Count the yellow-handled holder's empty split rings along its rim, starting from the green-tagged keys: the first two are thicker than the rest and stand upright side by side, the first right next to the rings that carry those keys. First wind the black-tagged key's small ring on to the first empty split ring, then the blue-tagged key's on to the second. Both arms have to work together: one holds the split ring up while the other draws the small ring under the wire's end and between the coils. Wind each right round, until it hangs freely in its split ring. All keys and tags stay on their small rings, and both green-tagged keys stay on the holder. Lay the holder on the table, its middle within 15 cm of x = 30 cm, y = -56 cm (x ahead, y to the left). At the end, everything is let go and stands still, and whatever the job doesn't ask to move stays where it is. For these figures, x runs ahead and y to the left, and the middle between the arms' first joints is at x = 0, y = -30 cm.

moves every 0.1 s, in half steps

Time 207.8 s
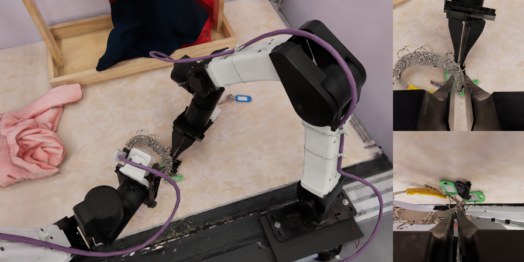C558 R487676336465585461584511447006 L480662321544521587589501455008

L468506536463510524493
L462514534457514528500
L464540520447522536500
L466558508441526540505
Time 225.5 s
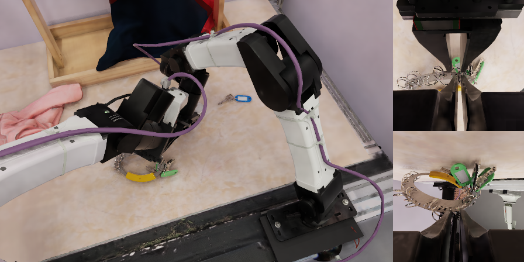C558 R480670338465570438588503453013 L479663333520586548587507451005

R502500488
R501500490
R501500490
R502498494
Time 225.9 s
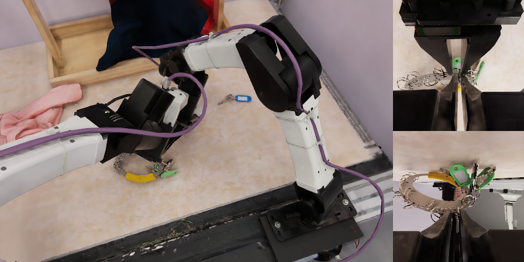C558 R479670337465570437588501453013 L479663333520586547587507451005

R503498497
R503498499
R503496499
R503496499
R503496499
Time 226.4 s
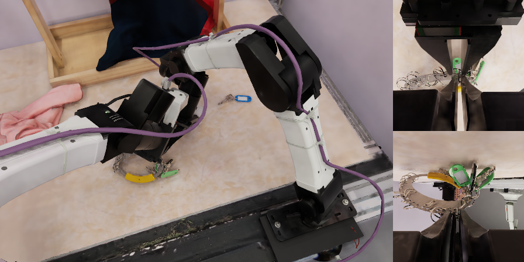C558 R480670336465569437588501452013 L479663333520586547587506451005

hold
hold
hold
hold
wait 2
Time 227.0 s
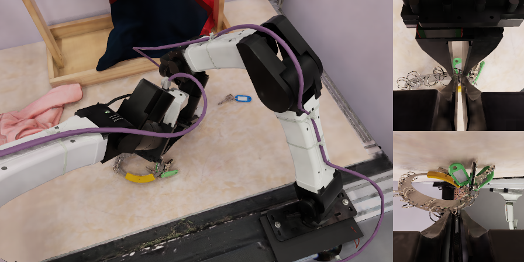C558 R480670336465569437588501453013 L479663333520586547587506451005

R501500503503500499487
R501500503503500499487
R499500502502500501493
R499500502500500500495
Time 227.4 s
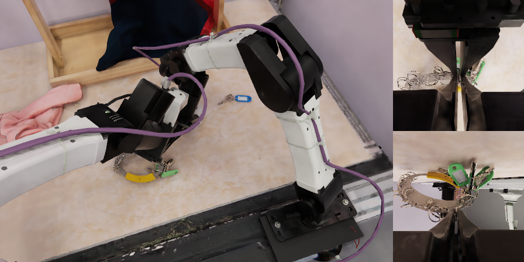C558 R480670336466570437588501453006 L479663333520586547587506452005

R499500502500500500495
R499500502500500500495
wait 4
L500498500502500501514
L500498500502500501509
L500498500502500501507
L496500499
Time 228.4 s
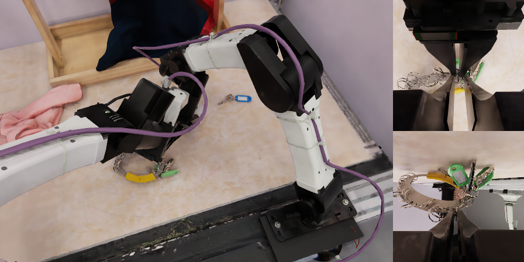C558 R480670336466570438588501453006 L480663334521585548587506451014

L494502498
L494502498
L494502498
L493502496
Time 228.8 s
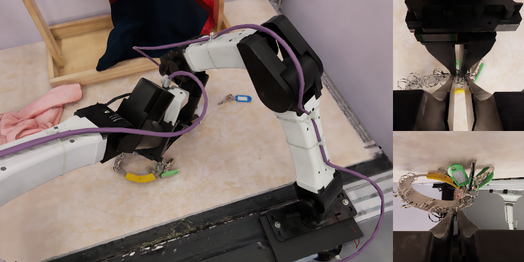C558 R480670336466570438588501453006 L480662334521585549587506452014

L492500493502498501500
L493500489513500493500
L494500486523502486500
L494502486532502479500
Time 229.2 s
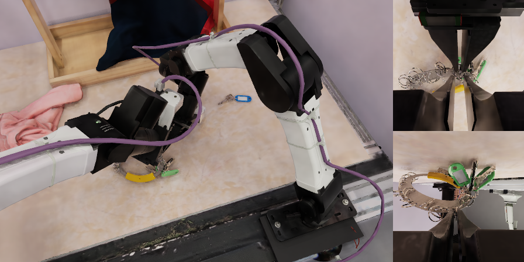C558 R480670336466570438588501453006 L478662332523581554588506453014

L504498495539502475500
L511494504547504471500
L517492507550504470500
L518488510552504468500
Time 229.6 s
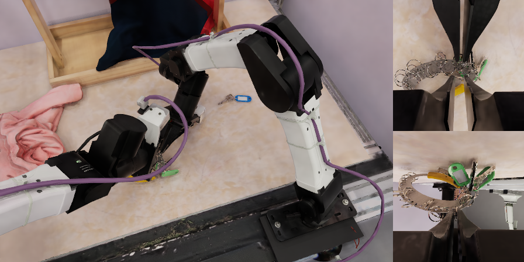C558 R480670336466570438588501453006 L475665328532567567588504453014

L519482512553504466500
L519478514555504467500
L517474514555504465500
L517472512557502466500
